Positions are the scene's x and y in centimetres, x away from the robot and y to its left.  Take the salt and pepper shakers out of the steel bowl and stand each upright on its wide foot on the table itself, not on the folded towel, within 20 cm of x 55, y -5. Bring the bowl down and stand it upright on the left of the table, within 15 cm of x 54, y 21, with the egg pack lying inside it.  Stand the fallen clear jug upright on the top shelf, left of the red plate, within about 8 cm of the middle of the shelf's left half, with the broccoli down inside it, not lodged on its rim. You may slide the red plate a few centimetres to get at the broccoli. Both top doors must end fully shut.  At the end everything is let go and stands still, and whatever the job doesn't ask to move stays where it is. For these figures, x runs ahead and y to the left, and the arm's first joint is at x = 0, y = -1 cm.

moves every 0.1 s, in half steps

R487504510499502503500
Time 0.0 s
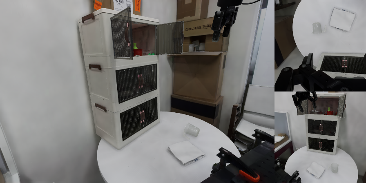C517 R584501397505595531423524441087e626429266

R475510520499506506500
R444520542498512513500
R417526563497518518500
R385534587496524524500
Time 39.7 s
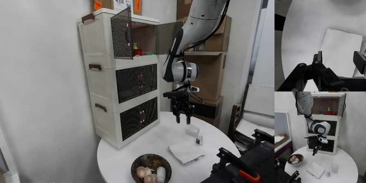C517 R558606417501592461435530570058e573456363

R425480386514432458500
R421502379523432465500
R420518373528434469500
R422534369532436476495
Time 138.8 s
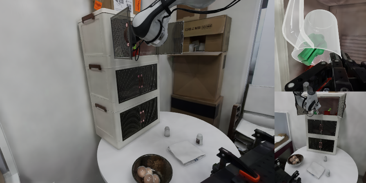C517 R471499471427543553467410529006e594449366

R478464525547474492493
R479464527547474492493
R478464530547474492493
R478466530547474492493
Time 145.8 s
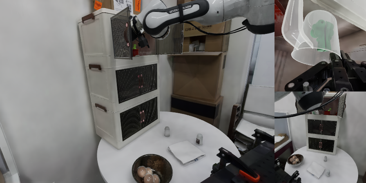C517 R465503458424559526477513404006e611470379

R502502503498502501514
hold
hold
R499496503499502503495
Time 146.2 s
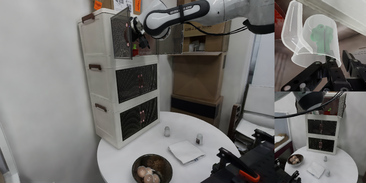C517 R466505458424560526477513403019e612470379

R495490503499502503490
R494490501499502503492
R493490500
R493490500
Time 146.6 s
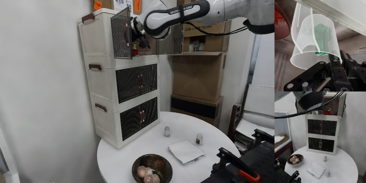C517 R466505458424560526477513404010e612470379

R494490501
R494490501
R494492501
R497494502
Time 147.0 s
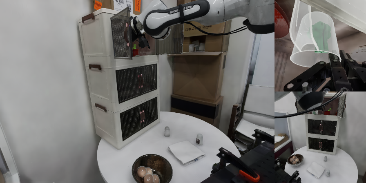C517 R466504458424559526477513404010e612470379

R498496504
R499498506500500500506
R500500504500500500506
hold
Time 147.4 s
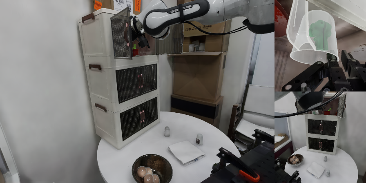C517 R466503458424559527476513404016e612470379

hold
hold
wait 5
R500504500500498500506
R500504500500498500506
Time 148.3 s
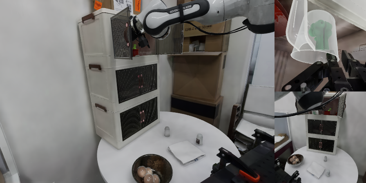C517 R466503458424559527476513404020e612470379

R500504500500498500505
hold
hold
hold
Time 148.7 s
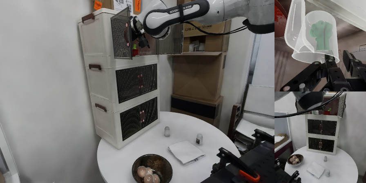C517 R466503458424559526476513404022e612470379

hold
hold
hold
hold
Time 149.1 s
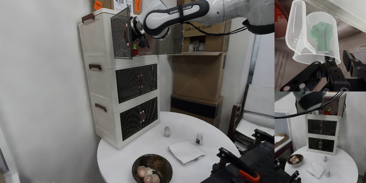C517 R466504458423559526477513404022e612470380

R497496499500500500508
R497496499500500500508
R499496498500500500507
hold
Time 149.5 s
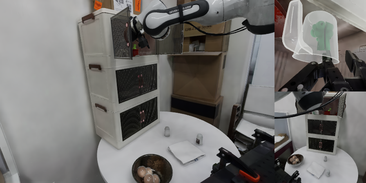C517 R465504458423559526477513404031e611470380

hold
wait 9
R503494501502500503500
R501488502504498507500
R502480503507498512500
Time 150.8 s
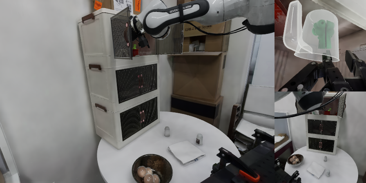C517 R466502459423558526477513404031e612470380

R499474503509496515500
R500468500508496521500
R501466497507498524500
R509460492502502527500
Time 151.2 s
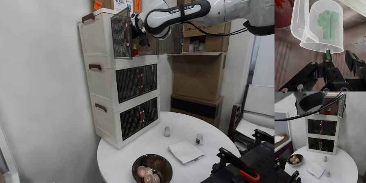C517 R466498460419552528476514404031e613471380

R518454487499506529500
R543462474495516522500
R566472462489528516500
R563486461490526506500
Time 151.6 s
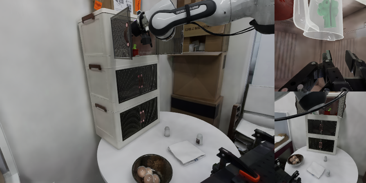C517 R470491459415542532468507406031e618469378

R575500458491530496500
R577504462492530491500
R576504463494532490500
R564506470496526490500
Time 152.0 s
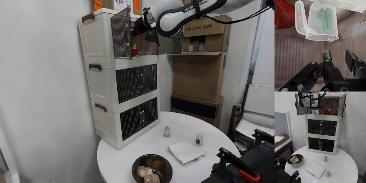C517 R478490455419544539458502409031e622457372

R559506473498524492500
R551506476498520492500
R547506478497518495500
R543506478498516497500
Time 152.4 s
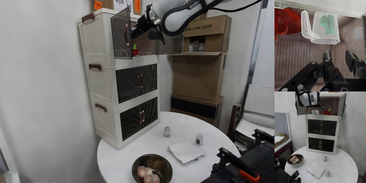C517 R484490453425548545449502414031e621445363

R539506479499514498500
R529506482499510498500
R526504482499510498500
R525502483497510499500e482456455
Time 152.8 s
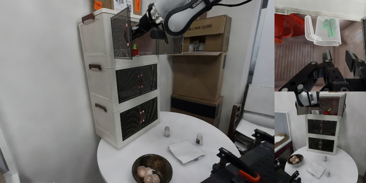C517 R487490452427549548446502416031e620440358

R527502483497512499500
R525502483497510499500
R521502485502508499500
R518502487
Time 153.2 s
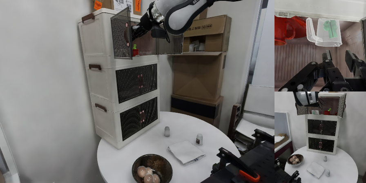C517 R489490451429550550443501418031e619437355

R514504489e493482481
R511504491e496488486
R508502490
R509502492
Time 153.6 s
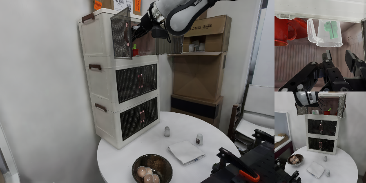C517 R490490450430550551442501419031e618436354

R506502491
R505502492
R503500493
R501500497
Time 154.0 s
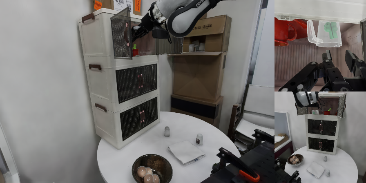C517 R491490449430550551441501419031e618435352

hold
hold
hold
hold
R503506501496506500500
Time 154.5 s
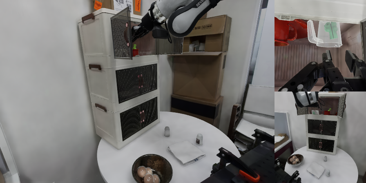C517 R491490449430550552441501419031e617434352

R504514500491514501500
R511528498484528501495
R514536496478542499495
R519540493473554498492
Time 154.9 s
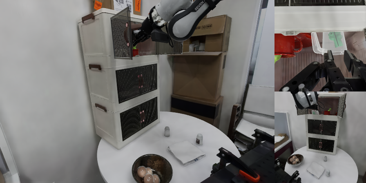C517 R493497450437554555431494428025e610431348

R524534490470562497500
R528530485468566498493
R533540482466568498500
R549556458467564497491
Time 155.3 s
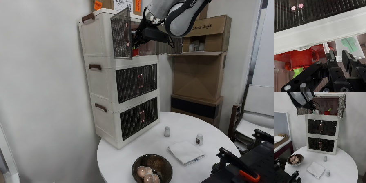C517 R496500449455563564412484454018e598425335

R561574432471560494494
R577570389485538491491
R588558357498518489500
R599542333509502488493
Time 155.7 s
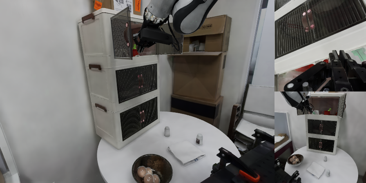C517 R505505437467566567406482472009e597421322

R606530322515494486500
R592522314514494484493
R578518311513498483500
R521516316504508479495e555512330
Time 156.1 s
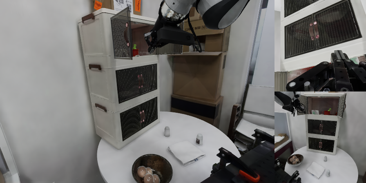C517 R515506412467563570406487468001e602419298

R471516323497516476500e563514381
R422518343486524473500
R392524360477524470500
R373532385469526469500
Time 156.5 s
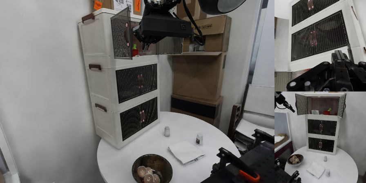C517 R506503389482567572402492482000e608420285

R354536404464526468500
R345544462464518473500
R339552510465514477500
R356560563471508483500
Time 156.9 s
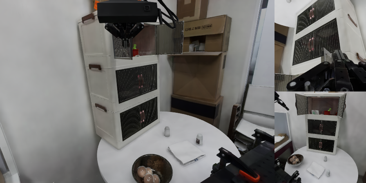C517 R488500383495574568400499494000e599419297

R369564597474504485500
R406562610481500488500
R436558610487498490500
R490550586488494488500
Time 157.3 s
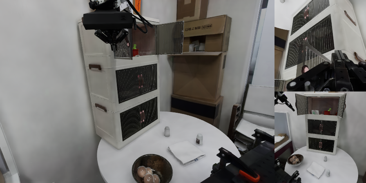C517 R477503398497577564400499497000e588421316

R531542561491490489500
R557536540494486490500
R576532528494486490500
R589534527495484491500
